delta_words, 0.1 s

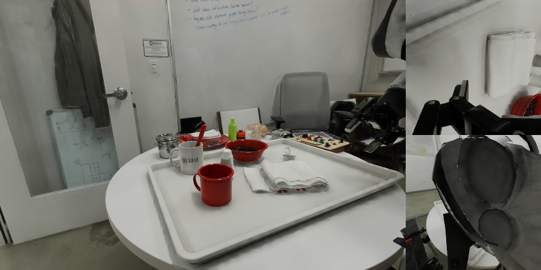R 421 178 523, -68 73 -6, -73 -69 -3, 84. Camera 301, -1 25 97, 100 5 0

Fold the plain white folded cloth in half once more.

R left 7 down 12 away 13 tipaway 1 cw 1 tipleft 4
